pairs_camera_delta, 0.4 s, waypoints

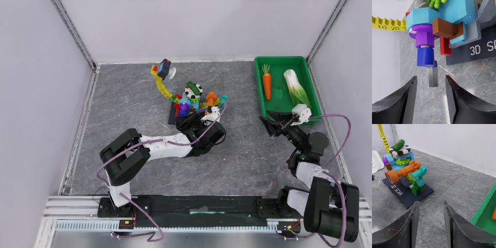R 293 -34 856, -64 -72 26, 77 -58 28, 33. L -14 -14 955, -26 -64 72, 63 45 63, 39. Camera 948, -4 -48 -88

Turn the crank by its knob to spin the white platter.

R: position x=+0 y=+0 z=+0 rotation rx=-0.1 ry=+0.1 rz=+0.0 grip=-1 | L: position x=-3 y=-3 z=-5 rotation rx=+1.1 ry=+2.1 rz=-1.1 grip=+1
